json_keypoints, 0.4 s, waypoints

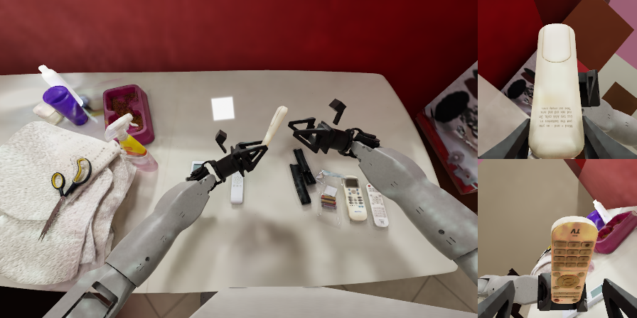R 519 -98 255, 16 97 20, 77 0 -64, 76. L 493 -12 205, 36 -86 37, -76 -4 65, 44. Base. Head 0 64. Camera 161 58 811, 43 0 -90, 0 -100 0
{"right": {"points": [499.8, -214.3, 231.7, 482.4, -98.4, 286.0, 555.7, -98.0, 224.8]}, "left": {"points": [450.3, 91.5, 160.5, 468.6, -12.8, 225.4, 517.4, -10.3, 184.0]}, "base": [0.0, 0.0, 0.000], "head": [0.000, 1.125]}

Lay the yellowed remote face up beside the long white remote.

{"right": {"points": [502.1, -209.2, 233.7, 484.5, -93.3, 288.1, 558.2, -92.9, 226.6]}, "left": {"points": [452.4, 89.7, 174.1, 489.6, -9.8, 230.7, 504.9, -9.4, 217.8]}, "head": [0.000, 1.127]}
